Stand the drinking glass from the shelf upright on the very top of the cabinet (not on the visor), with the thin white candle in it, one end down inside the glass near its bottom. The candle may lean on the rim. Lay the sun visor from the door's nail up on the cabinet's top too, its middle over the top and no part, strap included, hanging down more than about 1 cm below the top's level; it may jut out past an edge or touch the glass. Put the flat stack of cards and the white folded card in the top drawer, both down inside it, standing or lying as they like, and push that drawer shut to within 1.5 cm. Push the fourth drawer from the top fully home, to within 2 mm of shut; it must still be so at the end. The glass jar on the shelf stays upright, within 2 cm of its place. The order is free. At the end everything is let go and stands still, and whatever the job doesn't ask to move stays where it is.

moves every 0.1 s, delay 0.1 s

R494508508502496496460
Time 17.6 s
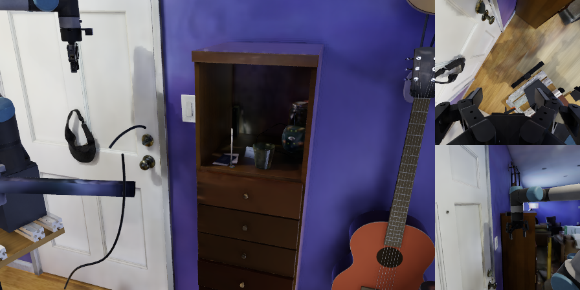C520 R362548596498600498528499404085

R489516515504491491460
R480529527508485485460
R473540536510479479460
R468547542512476476461
R464550545513474474475
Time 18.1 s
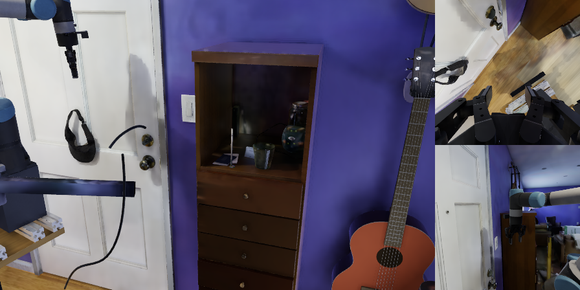C520 R359553602509599504539500408050

R463550545513474474485
R463549544513475474487
R465546541512476476500
R466545539512477477500
R468542537511478478500
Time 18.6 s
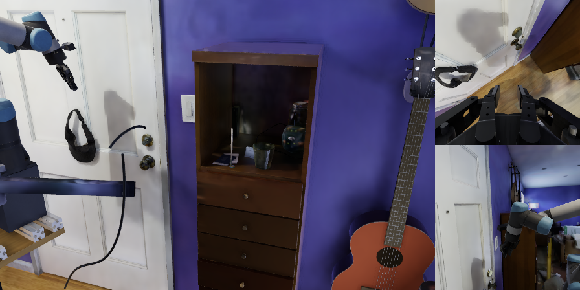C520 R349568616533592522561497421030

R469541535510479479500
R471539533510480480500
R472538531509481480500
R473536530509481481500
R473536529509482481500
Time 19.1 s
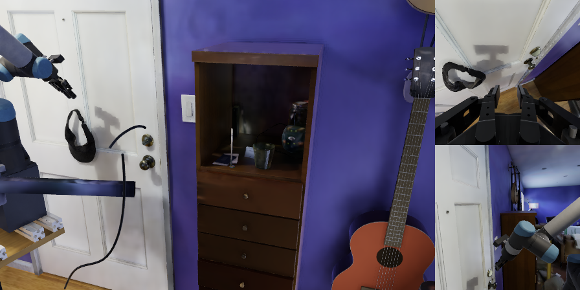C520 R341579628545580540576489436030

R473535529509482482500
R473535529508482482500
R473535529508482482500
R474535529508482482500
R473537529509481481500
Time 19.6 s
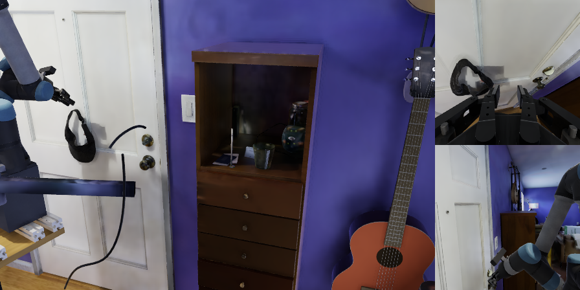C520 R334588638550567554583480448030

R472537530509481480500
R471539532510480479500
R470540533510479479500
R472538532509481480500
R474536529509482481500
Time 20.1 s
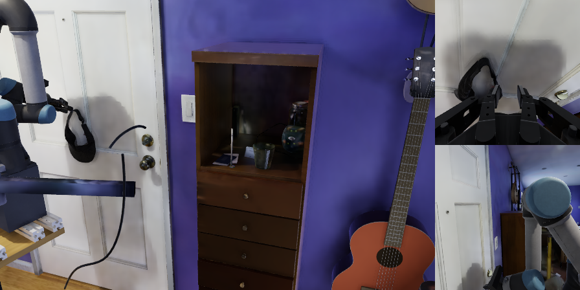C520 R325600649549549572587465464030

R481527520506487486500
R487518512504491491500
R492511506502495495500
R496506502501497498500
R498504501
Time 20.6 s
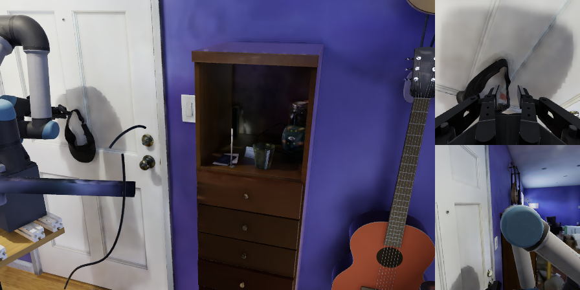C520 R320607655546538580585455473030

R499503500
hold
hold
hold
hold
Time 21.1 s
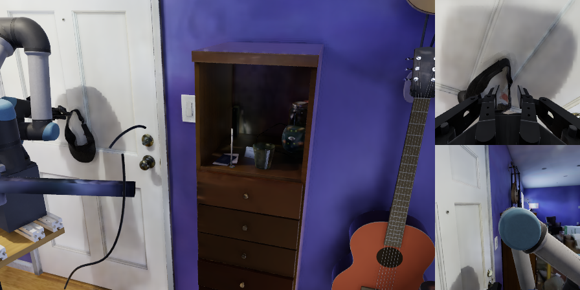C520 R320608656545537581585455474030

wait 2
R504502507
R507506515
R512509524
R515513531
R518515535
R519516537
R518515535
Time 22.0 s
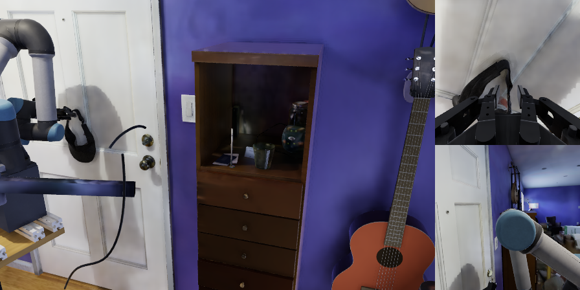C520 R324611662545537581585455474030

R516514532
R511511523
R507507515
R504504508
R502502504
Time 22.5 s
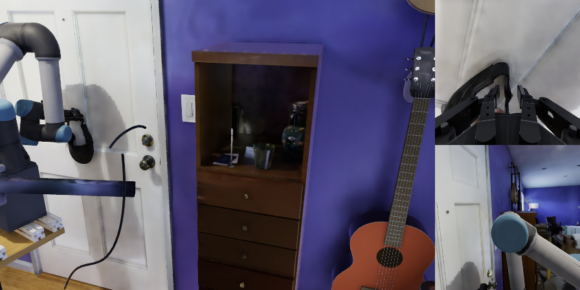C520 R328614670545537581585455474030

R501501502
hold
hold
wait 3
R500500500499500500470
R499500499499500500470
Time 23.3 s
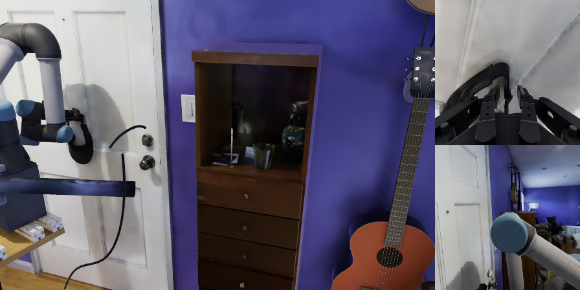C520 R329615671545537581585455474030

R500500500499500500470
R500499500500500500471
R500498500500500500485
R500498500501500500494
R499489498501500500494
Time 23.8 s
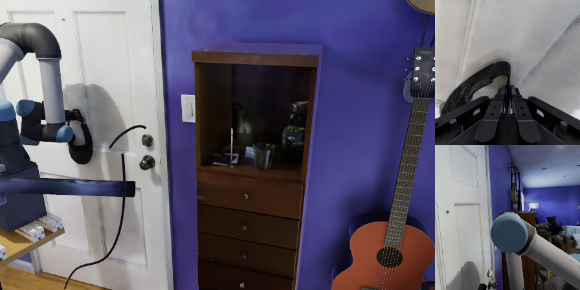C520 R329615671545538581585455474006

R499481497501500500494
R498475489
R498472481
R498467466
R497464452
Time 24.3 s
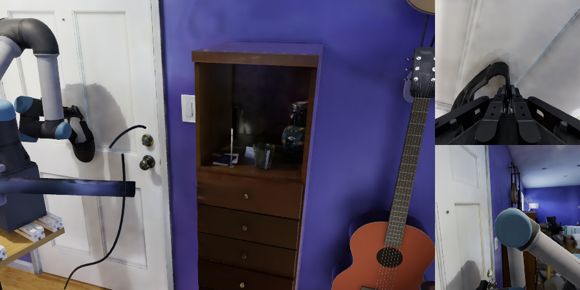C520 R328611670545538581585455474006

R503459447501501499494
R508456445501502499494
R521450450502504498494
R532444455504506498494
R547434458505509497494
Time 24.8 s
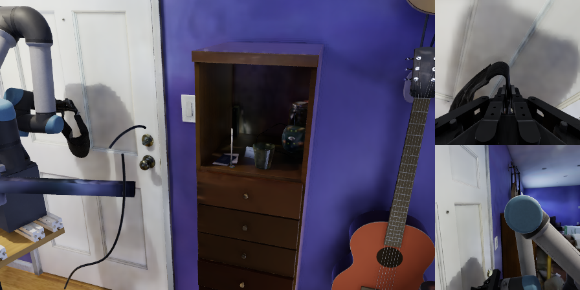C520 R330597654546537581584454472006

R560424459507511496494
R570415458508512495494
R577410456508513494494
R580406455509514494494
R582404454509514494494
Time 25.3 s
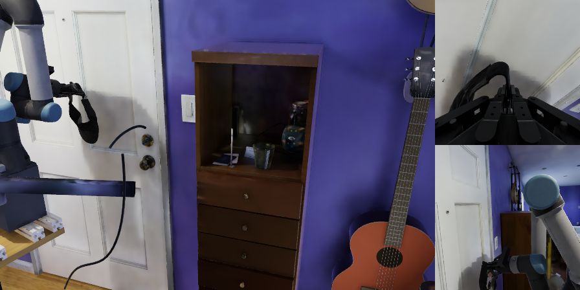C520 R345577643555530578580453462006

R583404453509514494494
R583403453509515494494
R583403452509515494494
R583403452509515494494
R583402453509515494494
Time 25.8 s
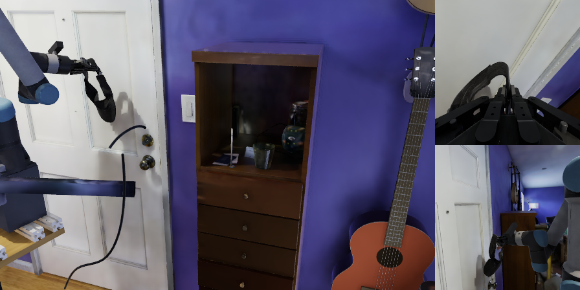C520 R372545627569518570568453444006

R583401453509514494494
R584401453508514494494
R584400453508514494494
R585401453508514494494
R586402453509514494494
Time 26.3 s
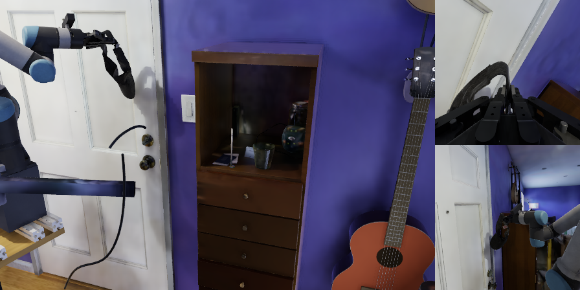C520 R395518614579509561557454432006

R589404454508514494494
R592406455508514494494
R596410456507514494494
R599413457507514494494
R603418458506513494494
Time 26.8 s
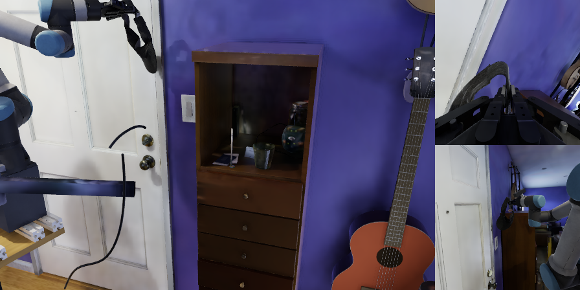C520 R424487598588498547542457420006

R606421459505513494494
R609425460505513494494
R611427460504512495494
R613432461504512495494
R614436462504512495494
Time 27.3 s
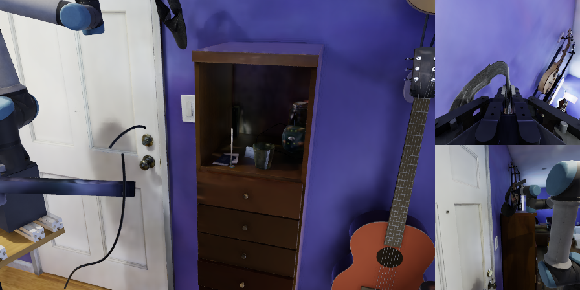C520 R452465587593490536529459414006

R614448464503511496494
R615458466503510496494
R613473469502508497494
R612485472502507498494
R611496474501506499494
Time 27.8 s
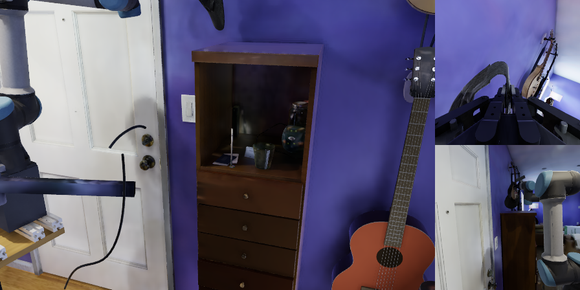C520 R485448576596485525517460410006

R610504476501506500494
R609509477501505500494
R608512478500505500494
R600513479500504500494
R593514480500504500494
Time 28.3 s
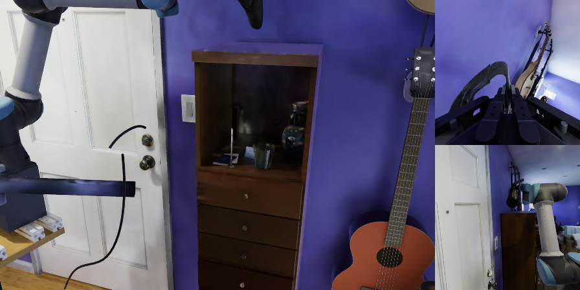C520 R521447567597484519511461409006

R573516483500503501494
R555518486500503502494
R529525489499502504494
R509530491498502505494
R489537492497501507494
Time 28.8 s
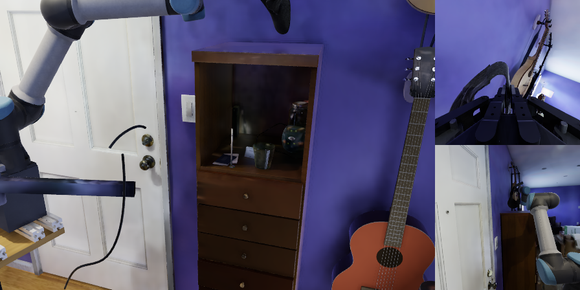C520 R540451562598485516509461408006

R474542493497501508494
R463544494497501508494
R457545494497500509494
R457548495496500509494
R459551496496500510494
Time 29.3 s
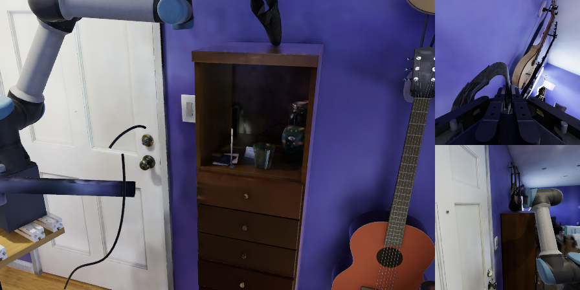C520 R534462560599493515511459409006

R467556498496500511494
R476560500495500512494
R486563501495500512494
R495565503495500512494
R503561503495500512494
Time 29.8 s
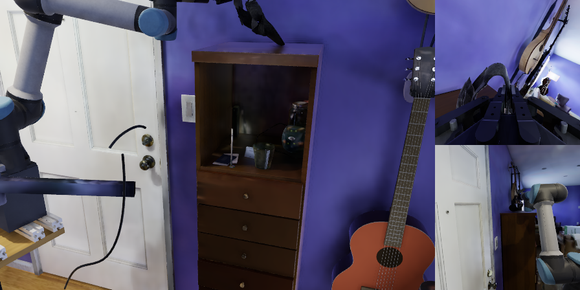C520 R524480560599506515516457411006

R509556504495500512494
R513549504496500511494
R516544504496500510494
R513533503497500508494
R510523502498500505494
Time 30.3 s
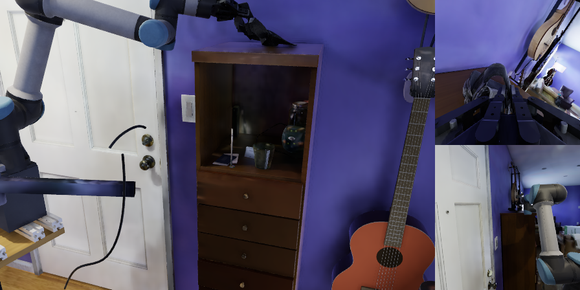C520 R526494561597518515521455413006

R507514502499500503494
R505509501
R503506501
R503505501
R502504501
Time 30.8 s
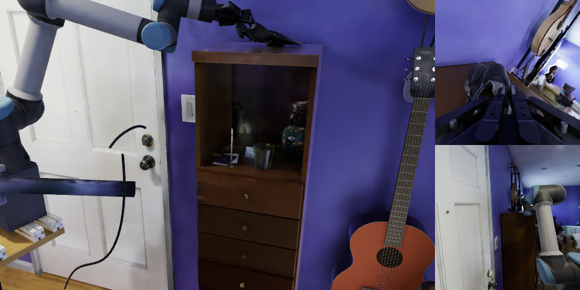C520 R527498561597521515523455414006

R502503500
hold
hold
hold
hold
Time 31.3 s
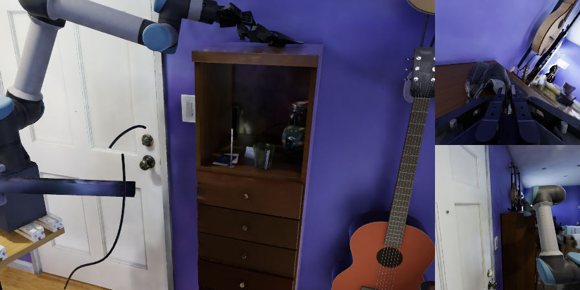C520 R528499562597521515523455414006

hold
R499499500500500500530
R499499500500500500530
R487495498500500500530
R475492496500500500530
R456487491501499501517
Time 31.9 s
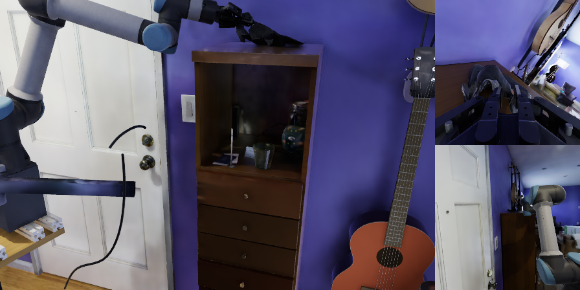C520 R527499561597522515523455414027

R440483487502499501500
R427486478507496505500
R418490470511493509500
R409497460517489515500
R403502453522486519500
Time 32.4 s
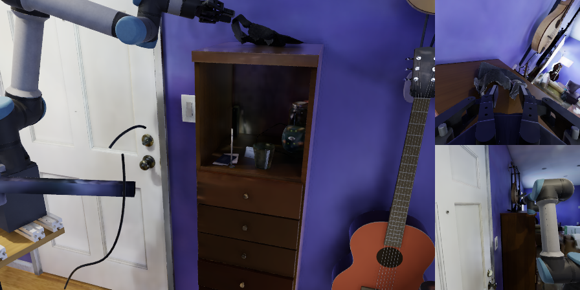C520 R510496557595524519527460413036

R407508447523484521500
R413512444523484521500
R427518440519484519500
R440522436516484516500
R457528430511485513500
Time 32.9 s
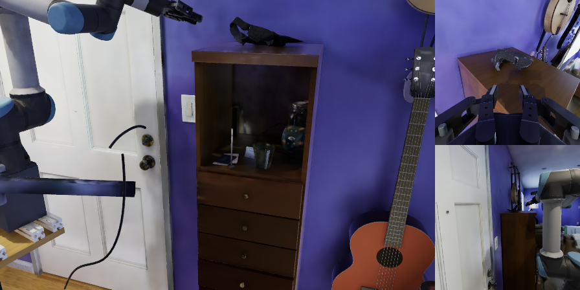C520 R486498543585536538545484412036

R470533425508486510500
R483538421504486507500
R492542420502487505500
R500549421500487504500
R506555424499486503500
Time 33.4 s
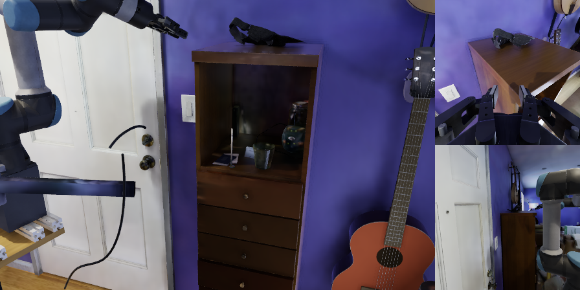C520 R475508521573542554560499420036

R512565432498486503500
R517572440498486503500
R523582454498486502500
R528591465498486502500
R534600478498486502500
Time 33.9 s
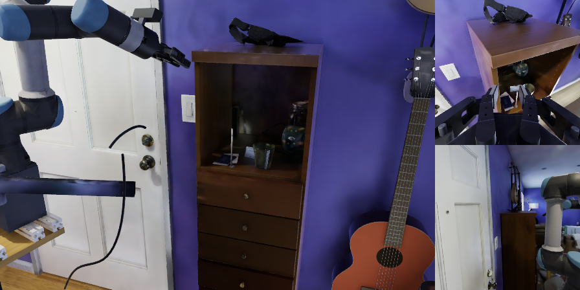C520 R478530499562546564572500430036

R538606487498486502500
R540611494498486502500
R542613499498486502500
R540609501498486502500
R539604502498487501500
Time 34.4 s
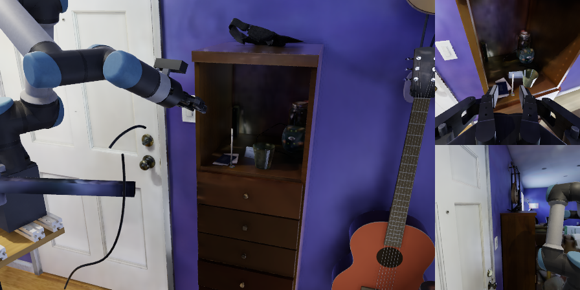C520 R488558494553548570580500440036

R532586502498489501500
R526570502499491501500
R517547502499494501500
R511529502499496500500
R506516502
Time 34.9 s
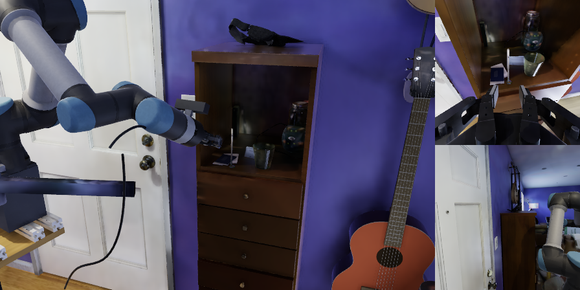C520 R499585494543550575587500450036

R503509501
R501505501
R501503501
hold
hold
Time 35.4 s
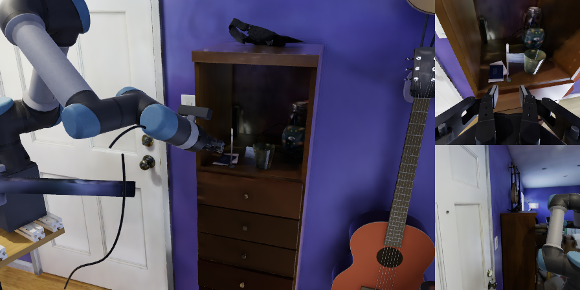C520 R500588495542550576588500452036

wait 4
R504501510502501500500
R509503520504501499500
R516506537507501497500
R522509551509500496500
R525510558509500496500
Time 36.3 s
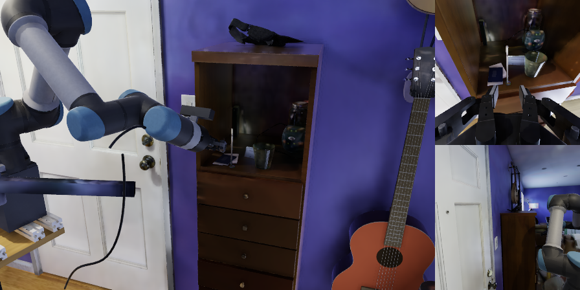C520 R502588498543549576587500451036

R526509561509500496500
R525507557507500497500
R523505552505500498500
R520503545503500499500
R518502540
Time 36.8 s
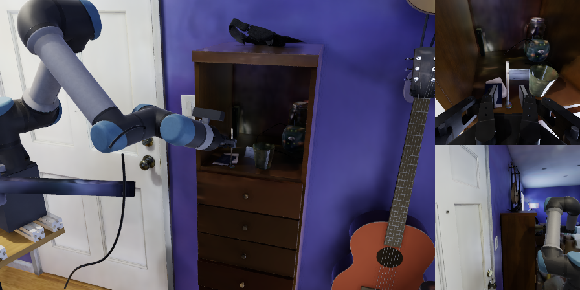C520 R510591514545540580587499451036

R513501528
R509501518
R505500510
R502500505
R501500502
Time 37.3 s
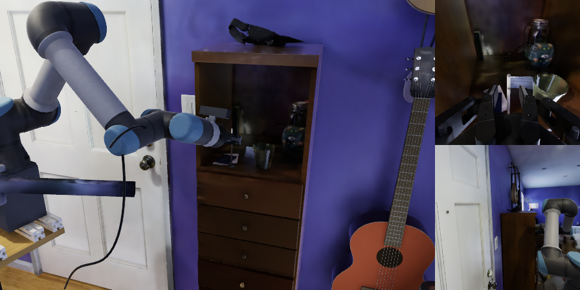C520 R514591523545539580587500451036

hold
hold
hold
hold
R500500500500500500464
R500500500500500500464
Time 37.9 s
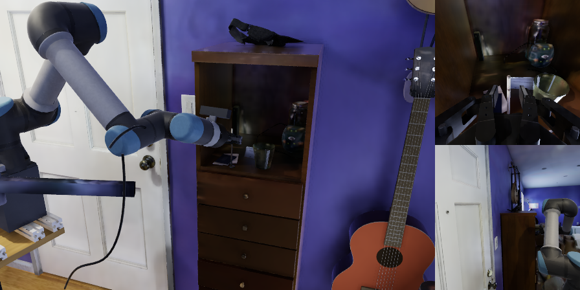C520 R515591524545539580587500451036

R500500500500500500464
R500500500500500500465
R500500500500500500480
R500500500500500500494
R501488500500500500495
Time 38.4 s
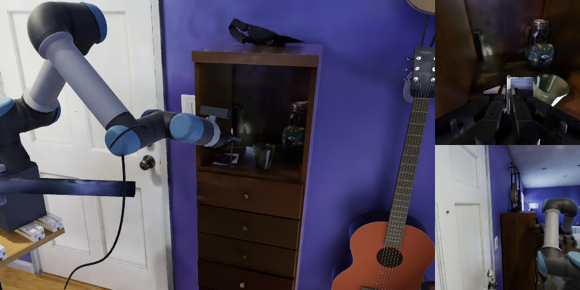C520 R515591524545539580587500451005

R501475500500500500495
R503456500500500500495
R504439500
R506435501
R507435501
R514445501
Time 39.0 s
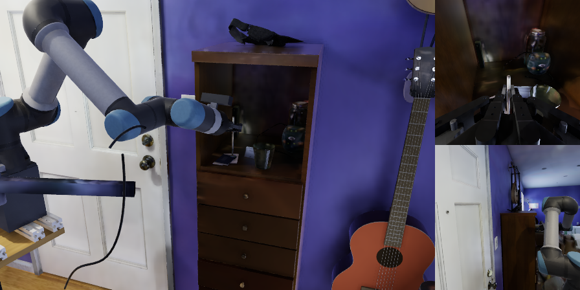C520 R516580524545539581587500451005

R520456502
R534469502500499500495
R547479503500498500495
R556488503
R562494503500497500495
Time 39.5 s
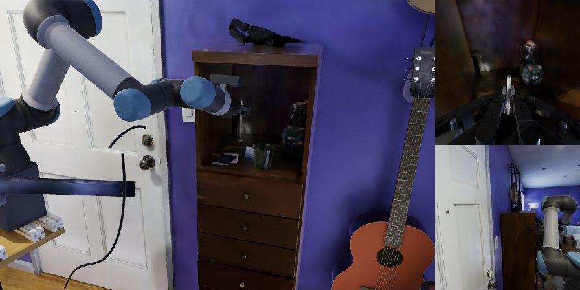C520 R524568524544539581588500452005

R555502503
R546509503
R532522502
R521533502
R512545501
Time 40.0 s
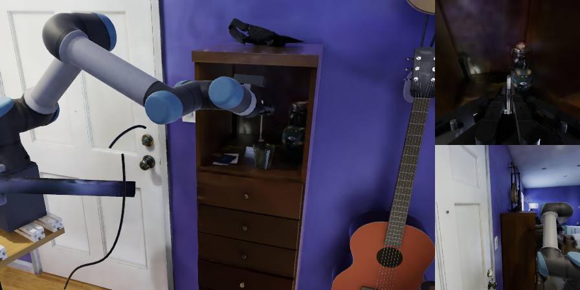C520 R539569524543539582589500454005

R506553501
R503551501
R501547500
R500540500
R500534500
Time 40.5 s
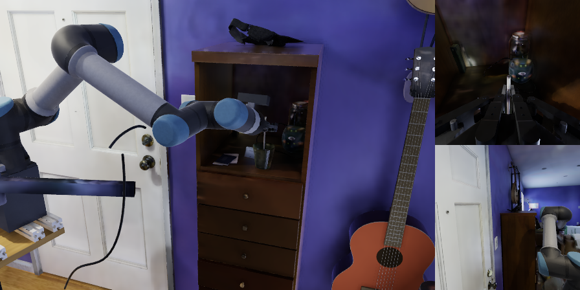C520 R541583524543539582589500454005

R499525500
R499517501
R499510501
R499506501
R499504500
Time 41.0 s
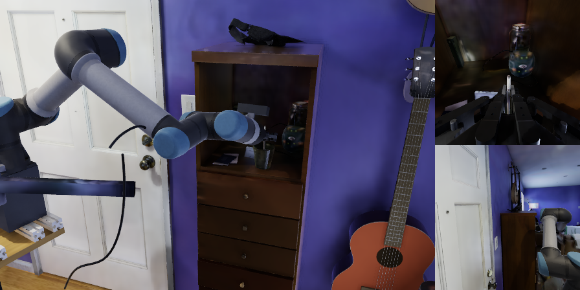C520 R542589524543539582589500454005

R499503500
R499502500
hold
hold
hold
